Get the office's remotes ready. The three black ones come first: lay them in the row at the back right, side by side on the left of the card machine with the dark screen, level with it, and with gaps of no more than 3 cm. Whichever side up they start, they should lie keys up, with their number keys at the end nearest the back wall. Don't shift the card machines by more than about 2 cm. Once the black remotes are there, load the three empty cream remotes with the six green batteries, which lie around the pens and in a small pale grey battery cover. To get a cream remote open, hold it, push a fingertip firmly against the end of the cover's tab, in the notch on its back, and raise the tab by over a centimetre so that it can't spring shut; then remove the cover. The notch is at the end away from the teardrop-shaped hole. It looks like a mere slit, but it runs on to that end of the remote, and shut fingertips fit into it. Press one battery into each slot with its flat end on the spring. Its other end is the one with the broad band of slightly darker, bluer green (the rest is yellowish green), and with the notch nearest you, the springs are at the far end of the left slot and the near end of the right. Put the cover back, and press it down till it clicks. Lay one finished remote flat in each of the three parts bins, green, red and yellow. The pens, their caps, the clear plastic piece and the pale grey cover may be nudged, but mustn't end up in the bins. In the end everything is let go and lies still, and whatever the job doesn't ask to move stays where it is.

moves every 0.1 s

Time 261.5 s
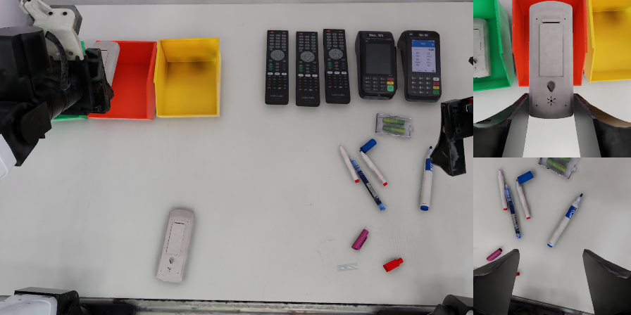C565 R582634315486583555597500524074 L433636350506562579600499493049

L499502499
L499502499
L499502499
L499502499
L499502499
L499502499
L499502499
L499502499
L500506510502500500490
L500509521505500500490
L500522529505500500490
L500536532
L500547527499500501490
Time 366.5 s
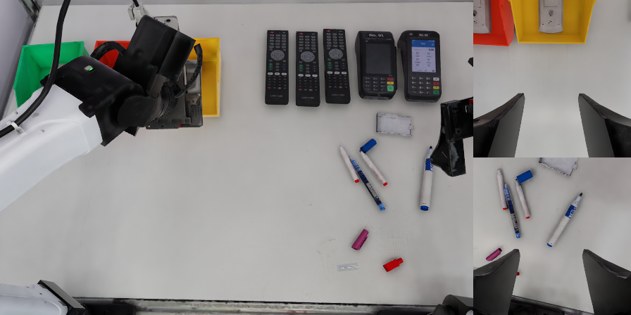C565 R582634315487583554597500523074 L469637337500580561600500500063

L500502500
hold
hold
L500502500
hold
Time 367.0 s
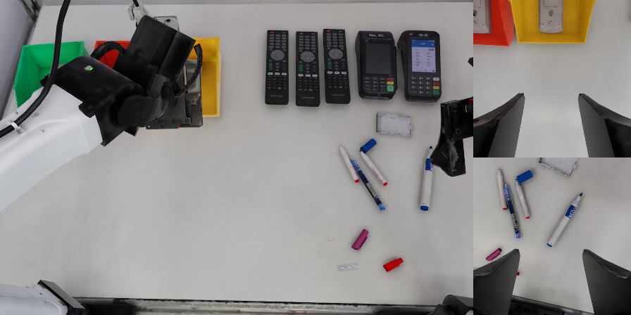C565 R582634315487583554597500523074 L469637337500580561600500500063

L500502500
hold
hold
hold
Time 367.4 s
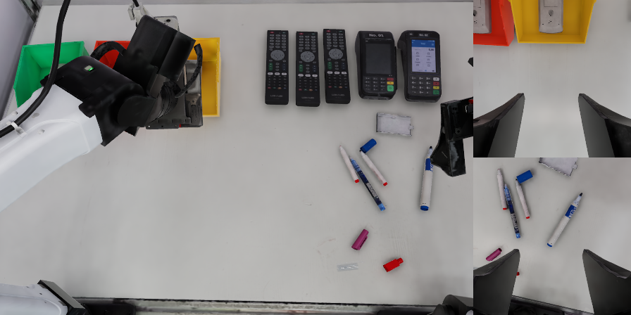C565 R582634315487583554597500523074 L469637337500580561600500500063

done
